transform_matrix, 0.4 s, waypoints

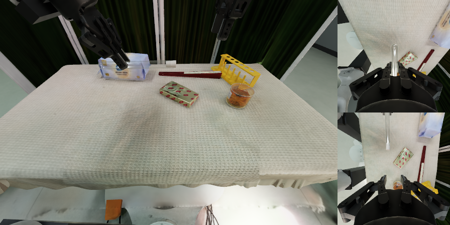R 416 -129 267, 1 9 -100, 100 4 1, 45. L 384 112 202, 3 -44 -90, 100 5 2, 19. Camera 76 -23 337, 68 3 -73, 5 -100 0
right matrix: -0.043 0.999 0.011 0.416 0.995 0.042 0.092 -0.129 0.091 0.014 -0.996 0.267; gripper: 0.045
left matrix: -0.036 0.999 0.035 0.384 0.896 0.048 -0.441 0.112 -0.442 0.015 -0.897 0.202; gripper: 0.019

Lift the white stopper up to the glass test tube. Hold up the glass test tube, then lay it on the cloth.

right matrix: -0.050 0.999 -0.001 0.407 0.997 0.050 0.060 -0.170 0.059 0.002 -0.998 0.288
left matrix: -0.045 0.999 0.028 0.363 0.905 0.053 -0.423 0.127 -0.423 0.006 -0.906 0.080; gripper: 0.000
